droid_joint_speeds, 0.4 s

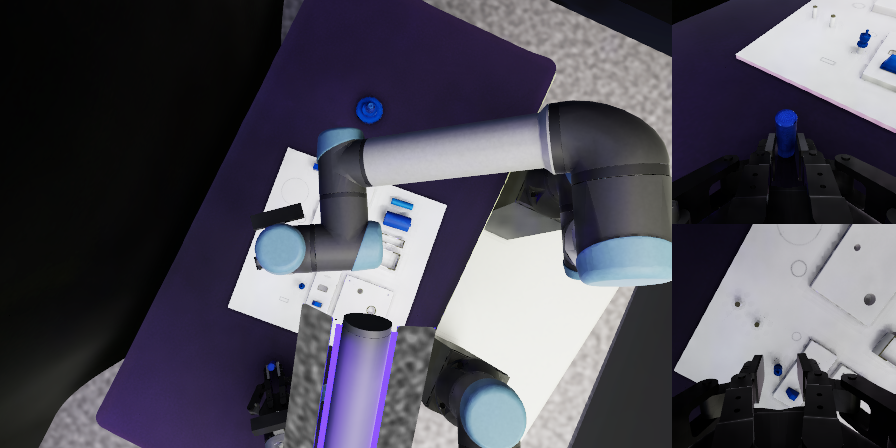R joints -153 -71 97 -115 -90 78, 463 140 167, -1 1 -100, -77 -63 0, 28. L joints -154 -59 140 -186 -140 69, 404 386 32, 49 -61 -62, -77 -63 0, 15. Camera 373 134 1343, 3 -7 -100, -91 -42 0

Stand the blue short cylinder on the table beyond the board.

[0.00, 0.00, 0.00, 0.00, 0.00, 0.00, 0.68, 0.00, 0.03, 0.00, -0.03, 0.00, 0.00, 1.00]
